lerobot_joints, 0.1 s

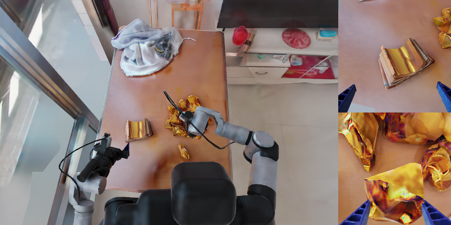R joints -71 -36 63 -89 -58 86 -73, 433 -98 110, 23 0 -97, 75 -64 18, 63. L joints 24 36 26 -142 57 59 96, 342 312 217, 78 -23 -58, -27 -96 3, 103. Camera 47 46 1258, 39 1 -92, -2 -100 -2
{"right_j1.pos": -71.5, "right_j2.pos": -36.3, "right_j3.pos": 63.2, "right_j4.pos": -89.4, "right_j5.pos": -58.1, "right_j6.pos": 85.9, "right_j7.pos": -73.0, "right_grip.pos": 61, "left_j1.pos": 24.5, "left_j2.pos": 36.0, "left_j3.pos": 26.2, "left_j4.pos": -142.1, "left_j5.pos": 56.6, "left_j6.pos": 58.9, "left_j7.pos": 95.9, "left_grip.pos": 100}

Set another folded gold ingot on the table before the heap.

{"right_j1.pos": -68.2, "right_j2.pos": -38.2, "right_j3.pos": 63.9, "right_j4.pos": -98.1, "right_j5.pos": -55.6, "right_j6.pos": 88.4, "right_j7.pos": -63.0, "right_grip.pos": 59, "left_j1.pos": 24.5, "left_j2.pos": 36.0, "left_j3.pos": 26.2, "left_j4.pos": -142.1, "left_j5.pos": 56.6, "left_j6.pos": 58.9, "left_j7.pos": 95.9, "left_grip.pos": 100}
